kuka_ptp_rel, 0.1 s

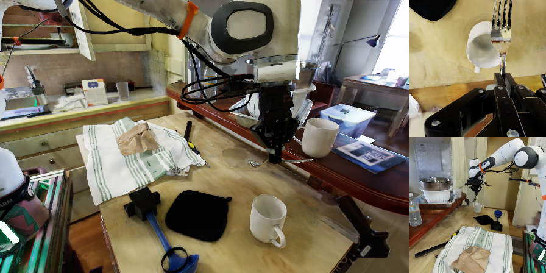R joints -2 22 -24 -94 -5 121 68, 616 -305 228, 0 -25 -97, 100 1 -1, 8. Camera 291 -580 483, 40 79 -47, 90 -44 3

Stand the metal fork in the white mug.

PTP_REL {A1 0.42, A2 0.14, A3 -0.60, A4 -0.29, A5 -1.66, A6 0.82, A7 1.10}
GRIP(0.4)
